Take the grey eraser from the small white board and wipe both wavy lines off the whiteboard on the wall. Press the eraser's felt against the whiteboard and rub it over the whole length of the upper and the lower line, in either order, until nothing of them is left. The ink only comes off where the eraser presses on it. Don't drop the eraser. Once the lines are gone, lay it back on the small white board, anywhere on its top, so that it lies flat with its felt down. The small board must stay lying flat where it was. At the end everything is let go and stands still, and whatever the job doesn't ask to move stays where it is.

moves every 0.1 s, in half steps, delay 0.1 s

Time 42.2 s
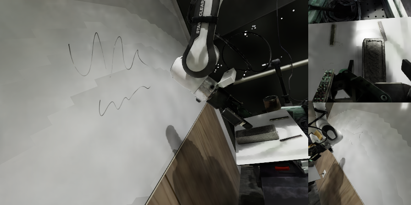C510 R560577376545585473449500414088e604432358

R501498503
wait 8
R499516502500500500493
R499530502500502500493
R500542500500502500494
R501540498
R501542498
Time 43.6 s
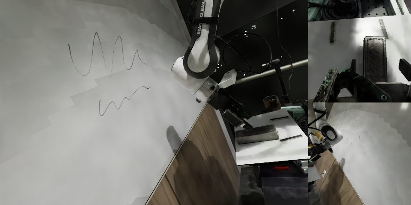C510 R560580377544586473449500414081e603433359

R498540499
R497538498
R497536498
R497530498
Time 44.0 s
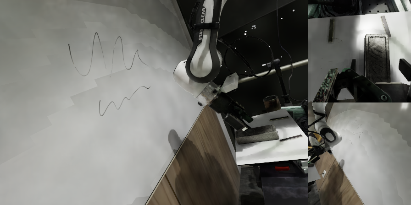C510 R560583377544586474449500414081e601434360

R497530498
R494530498
R494530498
R494526498
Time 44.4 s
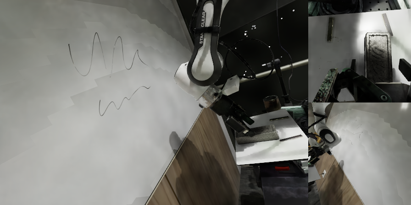C510 R560585377544586474449500414081e599435360

R494520498
R492516497497502498460
R492514497497502498460
R492512497497502498460
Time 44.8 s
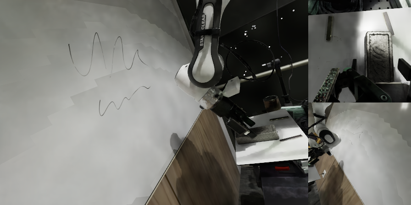C510 R560587377545586474449501414067e598436361

R495510497497504498460
R496506495498504499460
R498502496497502501460
R500500496498500499460
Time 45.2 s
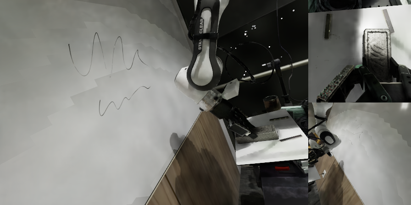C510 R560588377545585473448500415044e596437362

R500498496498500499460
R502498497498500499460
hold
hold
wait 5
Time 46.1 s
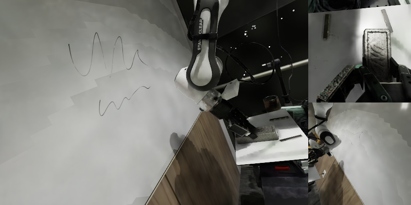C510 R559588377545585472447500415044e596437362

hold
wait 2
R499468502501498503490
R499436502502498504490
R496394500508498517490
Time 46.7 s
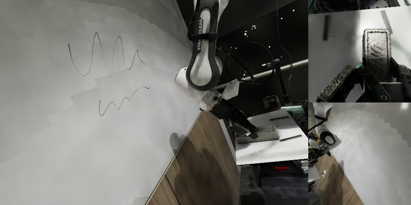C510 R560587376546584471447500415044e599435360

R494356498516496531490
R494330491522496540490
R502318482526496545490
R514364483522496536490
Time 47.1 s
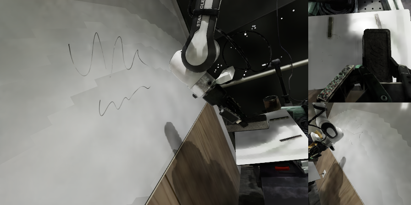C510 R554568377533591476448496414044e614429354

R514372478523496534490
R509376475525498535490
R496366469529498540490
R488352464531500544490
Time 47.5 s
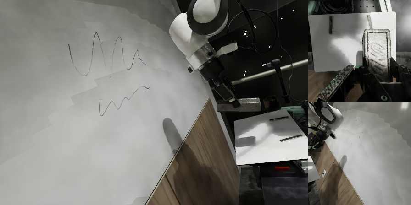C510 R552549374517597484452494413044e639426343

R483348456532500547490
R481348452532500547490
R476354449529500547490
R471362446528502546490
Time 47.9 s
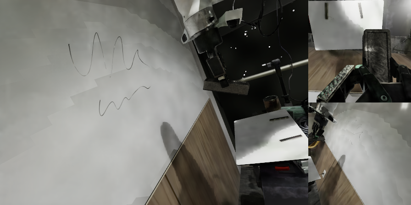C510 R546527367495600497455495411044e660430334

R465366444528502546490
R458370443526502548490
R451368443525502549490
R446366444524502551490
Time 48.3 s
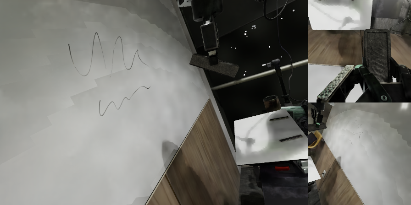C510 R540508357475596508457497410044e674437329

R440362445524502551490
R440362445524500551490
R437360446524500551490
R437360446524500551490
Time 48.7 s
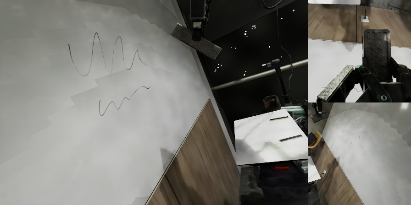C510 R531488348454587517460497408044e681442325

R439358447524502551490
R440356450525502549490
R439354451525502549490
R436352455525502549490
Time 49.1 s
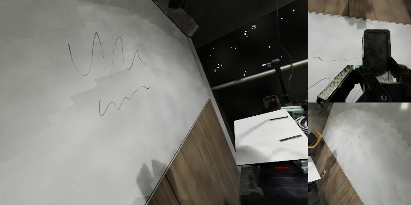C510 R524471339437574523462497407044e683445322

R436352455525502549490
R436352455525502549490
R454392471518504538490
R471430486512504526490
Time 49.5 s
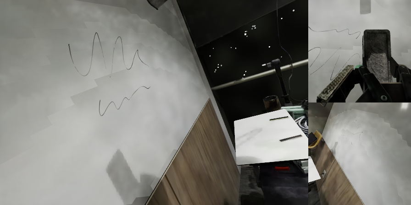C510 R515450330422554530464500407044e681446315

R486462500506504516490
R492474505504502512490
R495476504504502512490
R495476504505502510490
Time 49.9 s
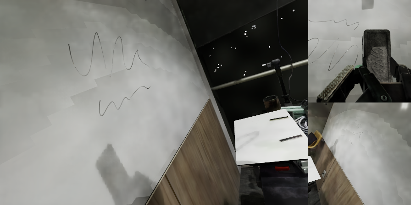C510 R513448329420552532463500407044e680446313

R497482505502502508490
R500490504
R501494503
hold
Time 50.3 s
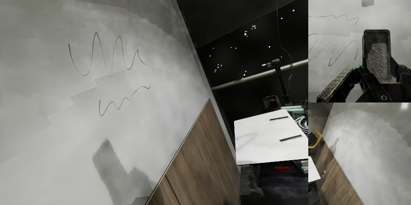C510 R513445329419548532463500407044e680446312

hold
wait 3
R501504503
R475506517501504498490
R449510531501506498490
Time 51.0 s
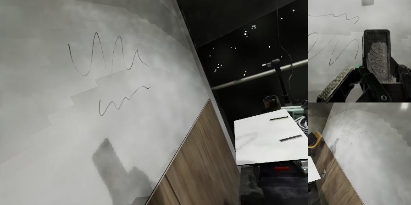C510 R513445330419548533462500407044e678446311

R442510532500506500490
R422510533498506499490
R409508532498506499490
R400504534498506499490
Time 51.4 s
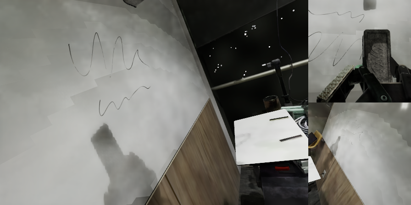C510 R507447336420547537458501409044e673444309

R392504535497506498490
R391504537497508498490
R389502536497506498490
R389500536496506500490
